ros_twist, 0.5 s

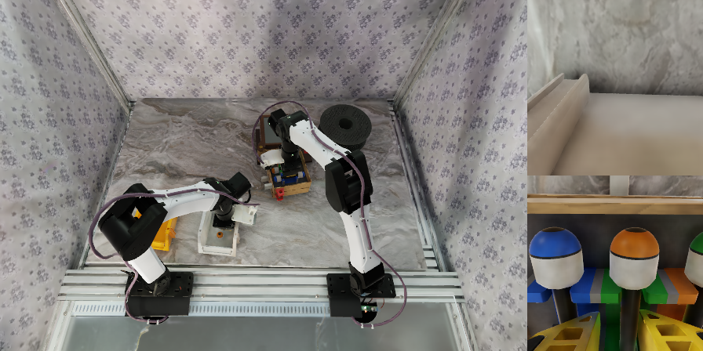R 379 -94 75, -2 -1 -100, 98 22 -2, 22. L 209 110 18, 6 -3 -100, -99 8 -6, 25. Camera -138 -15 952, 49 1 -87, 1 -100 0

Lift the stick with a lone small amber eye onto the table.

right_twist: {linear: {x: -0.001, y: 0.001, z: 0.001}, angular: {x: -0.01, y: 0.01, z: 0.01}}
right_gripper: {position: 0.000}
left_twist: {linear: {x: -0.009, y: 0.008, z: 0.104}, angular: {x: 0.01, y: 0.01, z: 0.00}}
left_gripper: {position: 0.013}
